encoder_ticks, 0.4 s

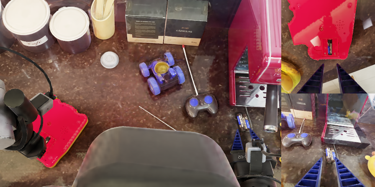R joints 42 -28 10 -132 25 10 -53, 297 -276 35, 94 7 -34, 12 -98 13, 32. L joints -65 97 -70 -144 82 71 50, 206 272 80, 1 0 -100, -47 -88 -1, 31. Camera 61 -13 931, 34 2 -94, 7 -100 0
2528,1727,2159,549,2338,2164,1449,32,1307,3149,1248,411,2986,2861,2618,31

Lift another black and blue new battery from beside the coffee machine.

2510,1741,2168,562,2342,2172,1443,32,1307,3149,1248,411,2986,2861,2618,32
